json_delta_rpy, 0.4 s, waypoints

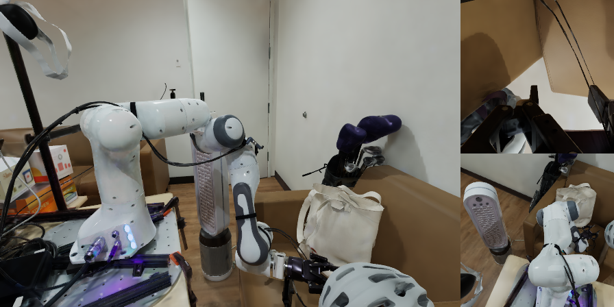R 611 -206 -42, 79 -61 2, 61 79 10, 56. Camera 118 -638 563, 29 91 -30, 95 -32 -4

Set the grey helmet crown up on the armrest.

{"done": true}
